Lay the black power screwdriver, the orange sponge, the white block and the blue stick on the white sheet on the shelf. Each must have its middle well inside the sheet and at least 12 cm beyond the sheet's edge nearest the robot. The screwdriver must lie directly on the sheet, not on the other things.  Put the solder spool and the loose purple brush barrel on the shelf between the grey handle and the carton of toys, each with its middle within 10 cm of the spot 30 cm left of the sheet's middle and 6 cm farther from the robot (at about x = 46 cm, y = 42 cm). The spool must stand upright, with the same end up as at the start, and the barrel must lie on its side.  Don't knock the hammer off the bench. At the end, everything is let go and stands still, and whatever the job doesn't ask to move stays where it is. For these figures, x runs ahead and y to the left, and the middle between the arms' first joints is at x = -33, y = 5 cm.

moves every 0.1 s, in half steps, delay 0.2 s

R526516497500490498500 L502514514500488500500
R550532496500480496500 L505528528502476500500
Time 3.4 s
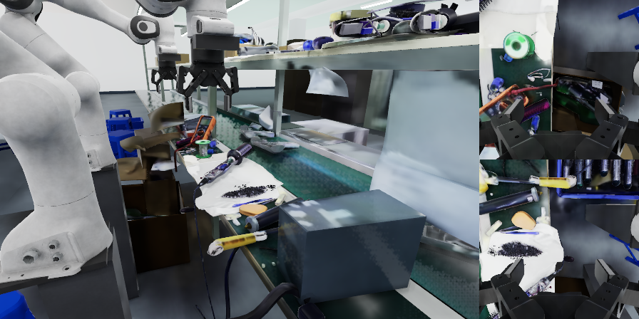C520 R482528403498600502408499461085e374444355 L419529544500600499410500456085e312443495

R566544492500474496500 L507538536502468500500
R576558488498468498500 L507548542504464500500
R582566489498466500500 L505554542504462502500
R586568491498464500500 L505556540504462502500
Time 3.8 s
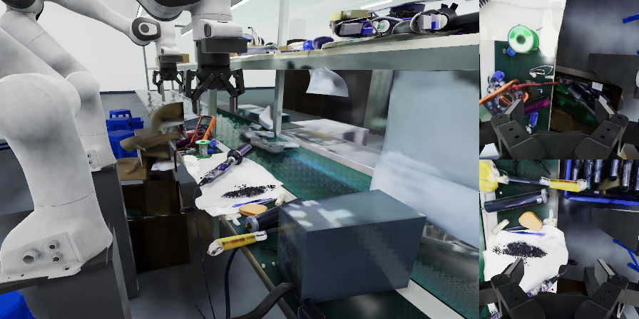C520 R487530402501600503412502453085e378442356 L420531547501600499415500448085e315442495

R588570495496462498500 L503558540504460502500
R588570497496460498500 L503558540506460500500
R584568499496462498500 L503556538506462500500
R582572499496460498500 L501556538506460502500
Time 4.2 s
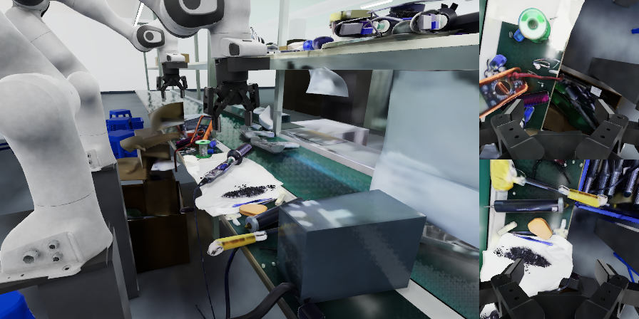C520 R498539400503600503421504439085e390438360 L421537554501600500426501433085e321440496

R582574497496458496500 L501558540506458502500
R574570496494462496500 L501554536506462502500
R570574496494460496500 L499558538506460500500
R570580496494458496500 L499560538506456500500
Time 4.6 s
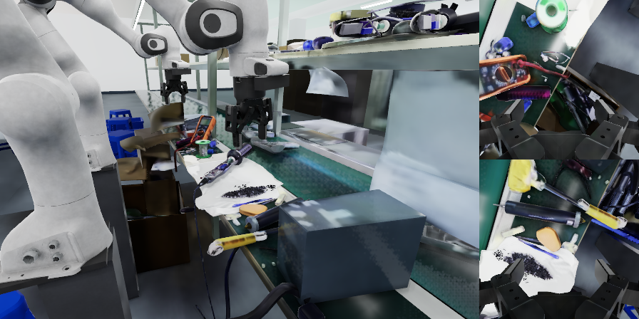C520 R509548399505600504434506425085e403436364 L422544559502600501441502420085e327438498

R558570498494462496500 L497552532506462500500
R556576498496460496500 L497556534506460500500
R554582500496454494500 L497562536506454500500
R542564501498466496500 L497550526504464500500
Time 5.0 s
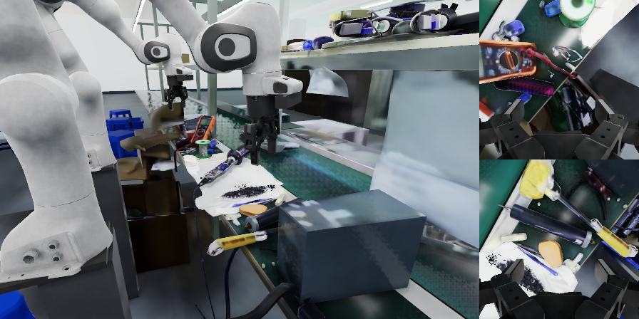C520 R517558398507600502450506414085e414436369 L423550565502600503458503409085e334437501

R534568503498464496500 L495554526504462500500
R532570505498460494500 L497556528504456500500
R526570505498454492469 L495560530506450498476
R520572503498450492469 L493564530506446498476
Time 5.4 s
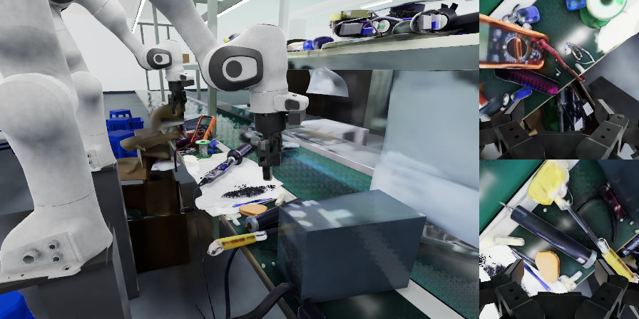C520 R522567398510600503467506406085e424438373 L423557569502600504476505403085e340436504

R512564502498450492473 L493564526504444496479
R506556502498450492481 L491560524504444496488
R502544502498450492490 L491556520504444496500
R498534502498452492500 L491550518504444494500
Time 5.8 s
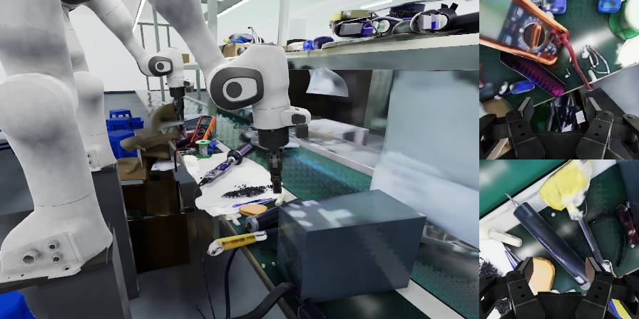C520 R526575398513599505492506401059e431440377 L423564574503600506503506400062e346436509

R498524500500452492500 L494546514502444494500
R498520498500454492500 L492542512502444492500
R496516496500454490500 L492540510502444492500
R496514496498456490500 L492538508502444492500
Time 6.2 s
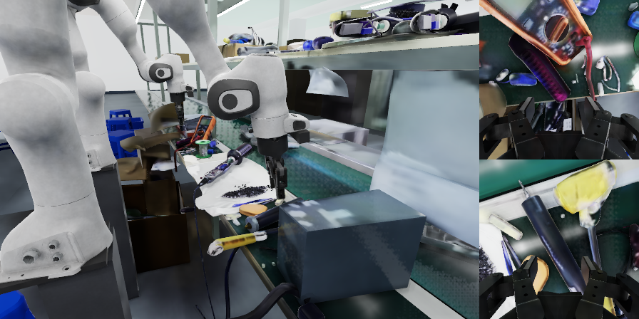C520 R526579399515599508517505402054e434441378 L422570578504600508531507405061e350436513

R494514498498456490500 L492538506500444492500
R494512498498456490500 L492536504500444492500
R496514498498458490500 L492540504500444492500
R496516496498460490500 L492542502500444492500
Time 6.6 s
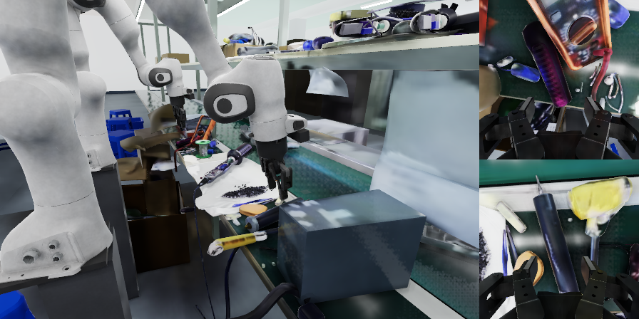C520 R526580399518598511539504408054e434441378 L422575580505599509557505418061e353437516

R496522496498470492500 L492546500500456494500
R494528496498480496500 L494544498500468494500
R496530496498486498500 L496540496500478496500
R496530496498490498500 L496536494500484496500
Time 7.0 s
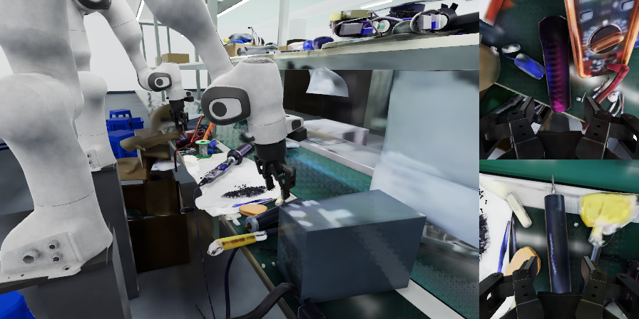C520 R526580399520597515555502416054e435441378 L421579581507599511576502435061e356438520

R498526496500492498500 L496532494500486498500
R498526496500492498500 L496530494500488498500
R500524496500494498500 L496528494500488498500
R502522496498494498500 L496526494500490498500
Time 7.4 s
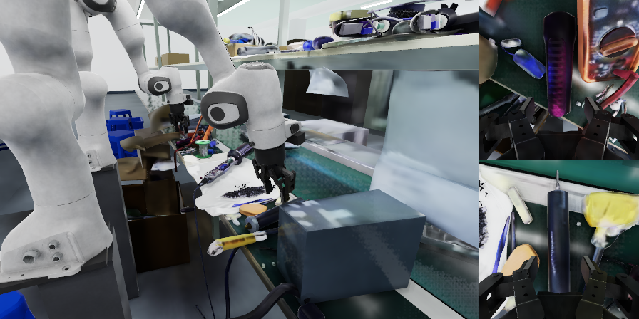C520 R526583399520597516559501419054e436442378 L421583581507599511581501441061e359439523

R502518498 L496520496500492498500
R502516498 L494514496
R502512500 L494510498
R502512498 L494508498
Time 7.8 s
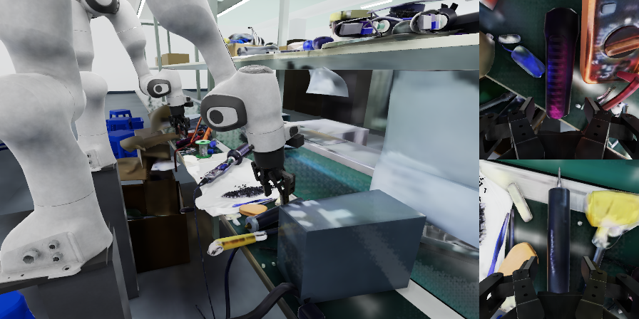C520 R525584399520597516561501421054e438443378 L421586581507599511583500444061e360439525

R502512498 L496508498
R502510498 L496508496
R502508498 L494508496
R502504500 L494506496
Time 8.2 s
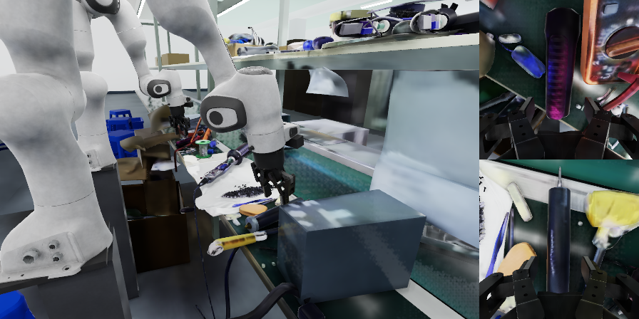C520 R525585399520597516562500421054e438443379 L421586581507599512583500445061e361439526

L496502498
R504498502
hold
hold
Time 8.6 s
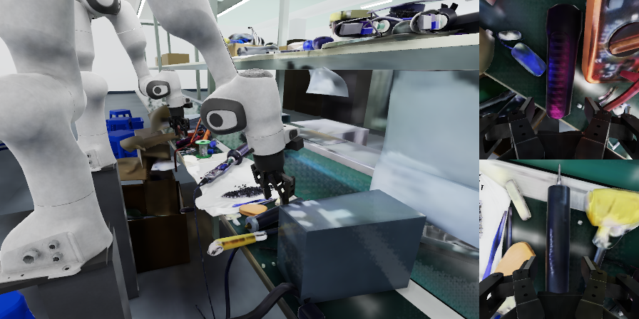C520 R525586399520597515562500421054e439443379 L420587581507599512584500445061e361440526

hold
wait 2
R498518502 L500516500500506500500
R498532504 L502530502500510500500
R498542504502502500500 L500540502500510500500
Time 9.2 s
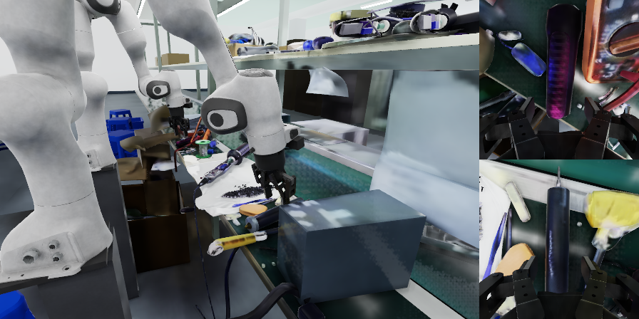C520 R526586399520597516562500421054e440444379 L420587581508599512584500445061e361440527

R502544502 L500544504498510500500
R504538502 L500542504498508500500
R506530500 L502536504
R508524500 L504530506
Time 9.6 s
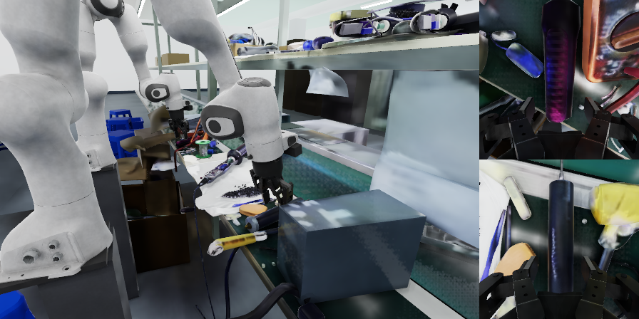C520 R525591399520597516561501421054e443445379 L420591580508599512581500441061e363441530

R506520500 L506526508
R506520500 L510526508
R506520500 L512526508
R506514500 L512520508
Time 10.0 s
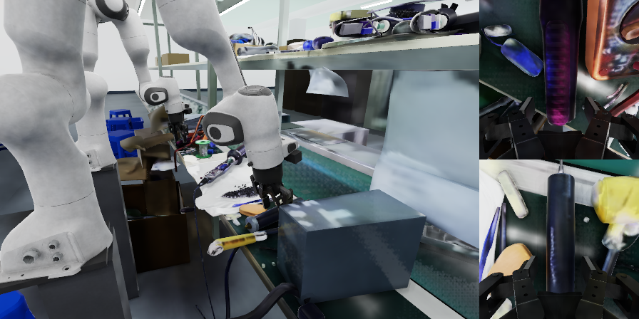C520 R525595399520597517561501421054e447448379 L419595580509599511580500440061e365443533

R506510500 L512516508
R504504500 L512510508
R504500500 L512508508
L510506508
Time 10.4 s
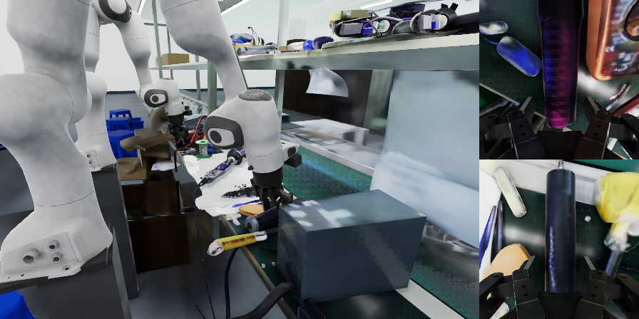C520 R525597399520597517561501421054e449449379 L419597580509599511580499440061e367444535

R504498500 L510506508
L508506508
L506506506
L502504502
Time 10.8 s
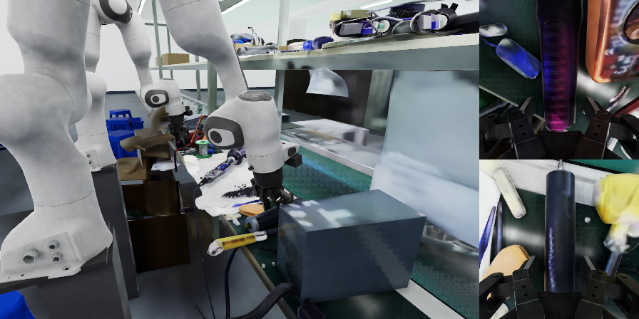C520 R525597400520597517561501421054e450449379 L420597580509599511580500439061e368444535

hold
hold
hold
hold
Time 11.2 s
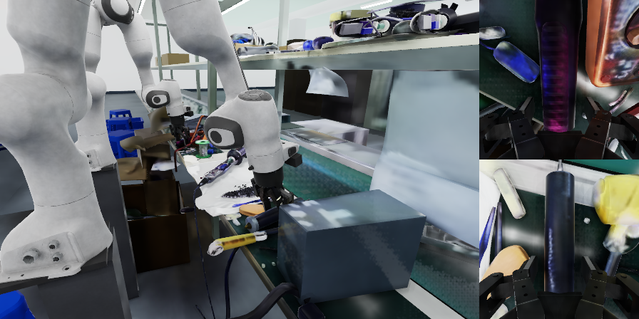C520 R526597400520597516561501421054e450449379 L421598581509599511580500439061e369445536

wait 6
R500500500500500500460 L498498500500500500460
R500500500500500500460 L498498500500500500460
R500500500500500500460 L498498500500500500460
R500500500500500500460 L498496500500500500460
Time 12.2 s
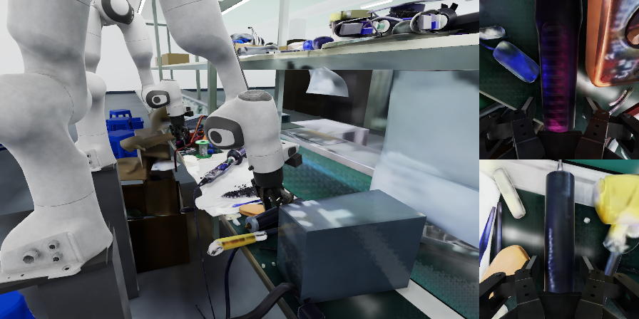C520 R526597399520597516561501421046e450449379 L421598581509599511580500439053e369445536

R500500500500500500467 L498498500500500500460
R500502500500500500467 L498498500500500500463
R496474502500500500467 L494476502500500500463
R492448504 L490454506500498500463
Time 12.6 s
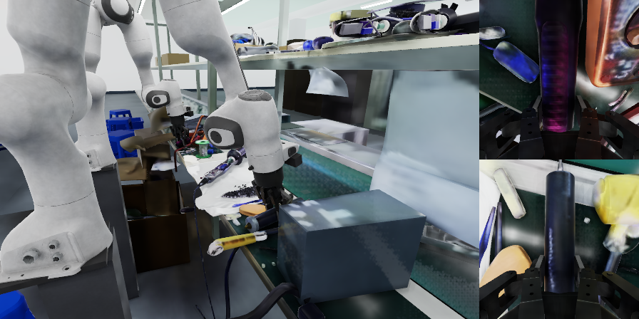C520 R526597400520597516561501421033e449449379 L421598581509599511580500439038e368445536

R478408513500498500490 L486420512502496502490
R461370525500498500490 L481392515504494502490
R441342536500498498490 L483370517506492502490
R439366530 L486398508504496502490
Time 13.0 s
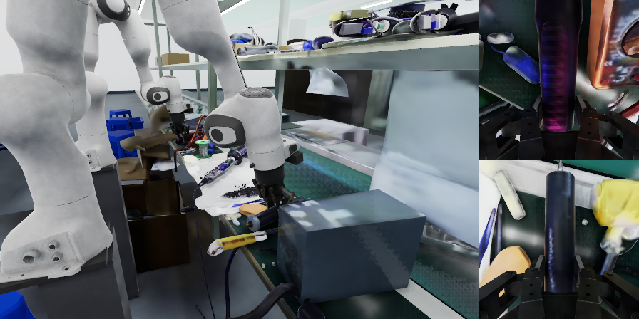C520 R526594400520597515562500422033e446447379 L420593583508599511581500442038e365442533

R427366530502500500490 L488394506504496502490
R417364529502500502490 L492390504502494502490
R411352535502500502490 L498376506502492502490
R427380524 L504404504
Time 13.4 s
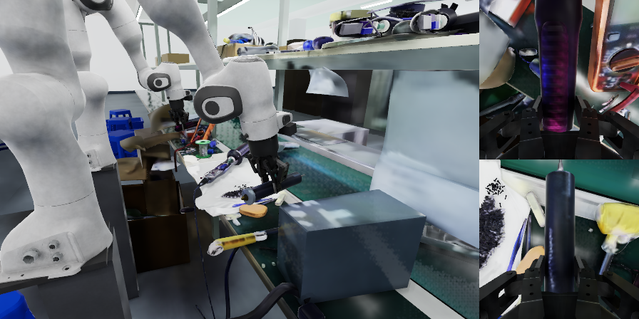C520 R522577406521596516564499423033e429440377 L419576587506599515584503446038e355437519

R425372530502500498490 L512396502502498500490
R421368533 L518390501502498500490
R417354541500500498490 L526376497
R414340547 L532362495
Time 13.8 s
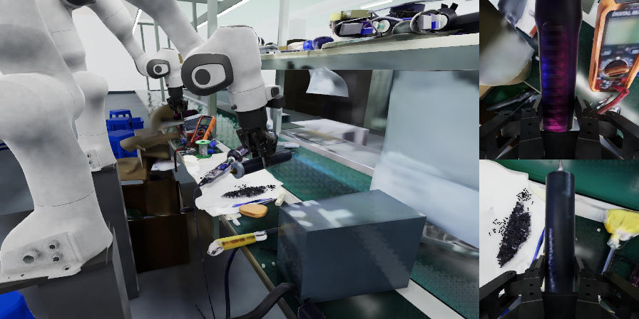C520 R515561411521596517565500424033e411436373 L418561589504598518586506450038e347436508

R431376530 L528398491
R437374530500502498490 L531398485498504496490
R441370530 L533398479496508496490
R445356540502504500490 L539382475494512496490
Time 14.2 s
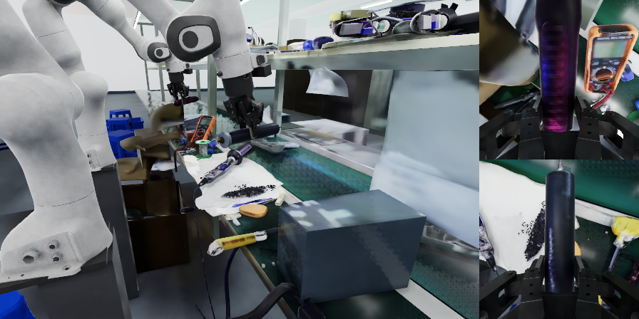C520 R506543419521596519567500425033e392437368 L421543590503598520587507451038e341436500

R446340550 L545368471494514496490
R450332554 L549362470494518496490
R452332554502506498490 L553364466492520496490
R460334555502506500490 L557368464490524496490
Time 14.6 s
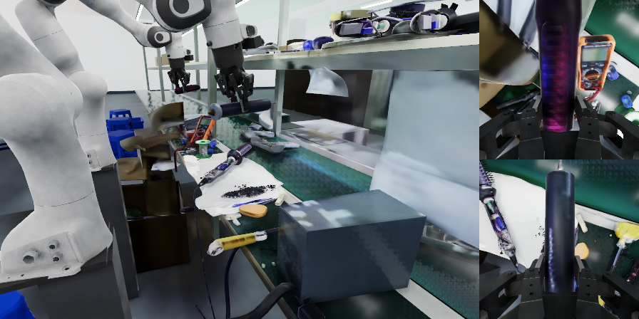C520 R500525426521596521567501426033e382440364 L424526588504598521586507450038e336437495

R466336555502506500490 L561372462490526494490
R472340559502508502490 L567374462490528494490
R478342563502508502490 L571376462490528494490
R488346570502510502490 L577378462490530496490
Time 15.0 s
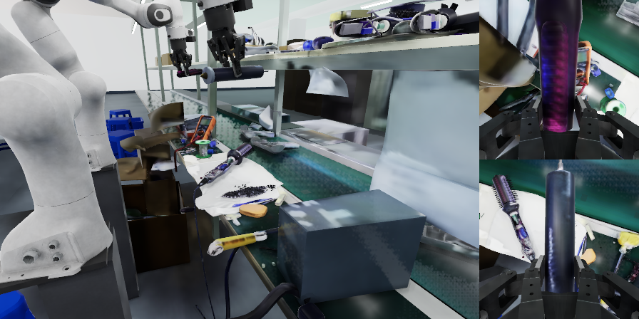C520 R495502437522595523567503426033e377441363 L430505584508598519582505443038e334438493

R496350576502510502490 L585382465488532496490
R509358586502510504490 L601390469488534496490
R519366595502510504490 L613396474488536496490
R527388591500510504490 L615418482490534498490
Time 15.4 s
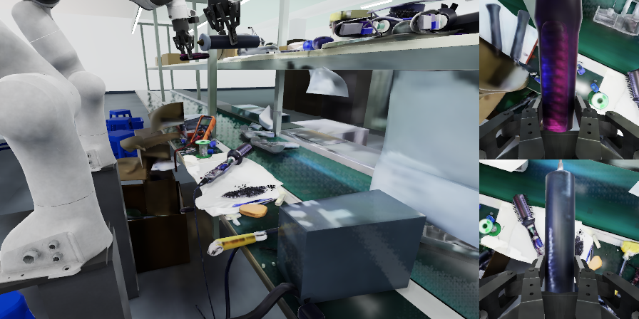C520 R493481449523594527567505425033e381440365 L437486578512598518575503434038e335438495

R533408583500510504490 L612438488490530498490
R536424575500510502490 L608452491490528498490
R528442551498510502490 L588468495490524500490
R528448551498510502490 L588472497490524500490
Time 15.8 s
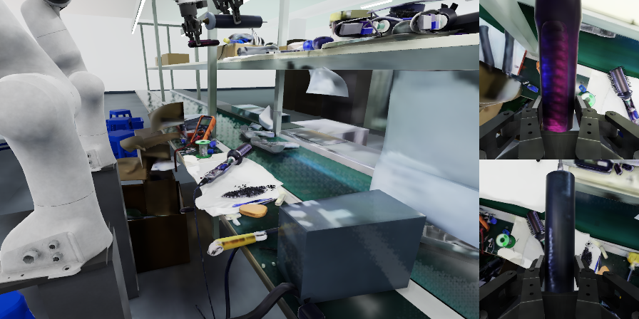C520 R496467464523593529566507425033e391437370 L449473576515598516567501426037e341436501

R530450555498512500490 L592474497492524498490
R534448565498512500490 L600474497492524498490
R528452553498512500490 L588480495492522498490
R534458555500512498490 L590486499494520500490
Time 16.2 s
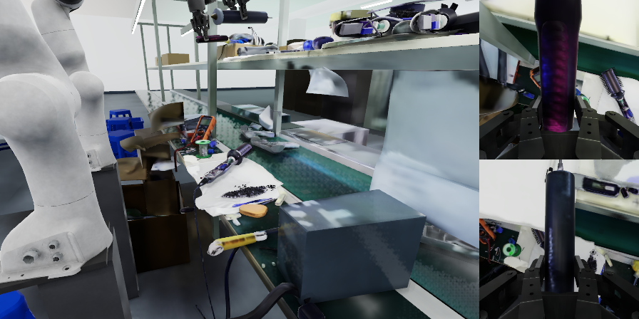C520 R501463474523593530565509424033e402436376 L459468576517598514561500421037e348436507

R540464559500512498490 L594492503494520500490
R544466567500512496490 L602492505496522500490
R536468555498512496490 L588496507498520500490
R540472559500512496490 L590502511498518500490
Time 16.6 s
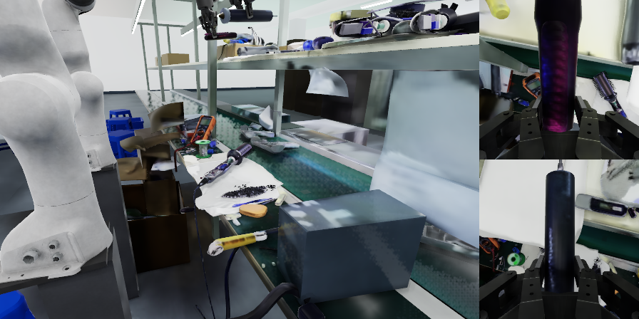C520 R506460485524592531563509423033e412437381 L469466575519598511556499417037e355437513

R544474563500514494490 L592506513500518500490
R550476570500514492490 L600508515500518500490
R540476557500514492490 L586508511500516500490
R544480561500514490490 L588516513498514502490
